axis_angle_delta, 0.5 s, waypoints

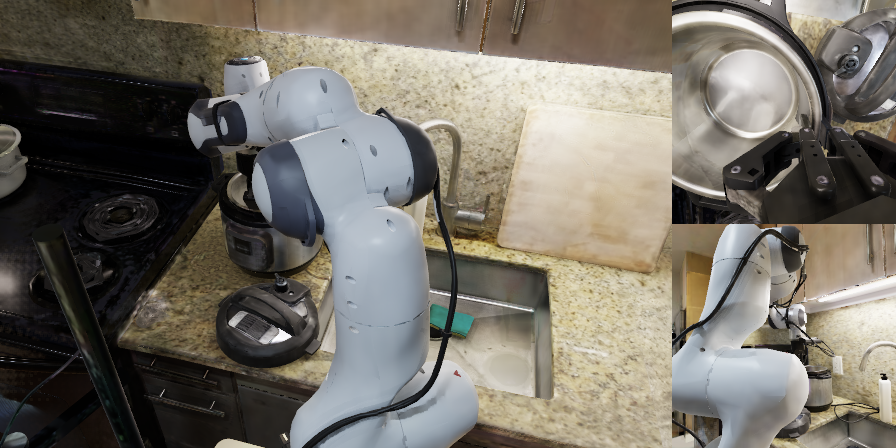R 493 358 358, 1 0 -100, -99 -10 -1, 10. Camera -416 -33 1098, 76 18 -62, 23 -97 0

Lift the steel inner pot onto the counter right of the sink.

position: 0.0 0.0 2.2; rotation: 0.07 -1.00 0.00 7.7; gripper: 0.0
